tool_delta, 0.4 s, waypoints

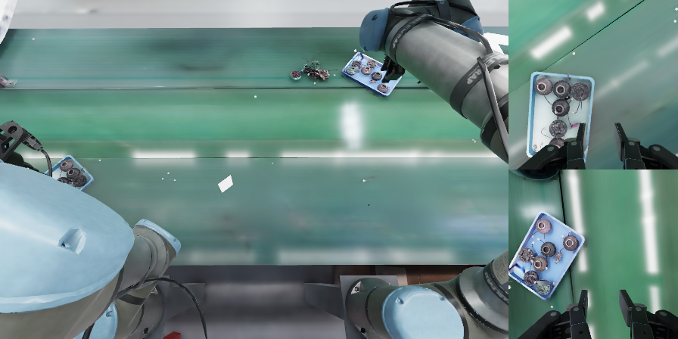R 421 589 595, 11 99 10, -9 11 -99, 43. L -554 617 235, 2 100 8, 84 3 -55, 38. Camera 759, 0 91 40, 100 0 0

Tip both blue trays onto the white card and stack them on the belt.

R495413590486493559483 L463476560496490513489
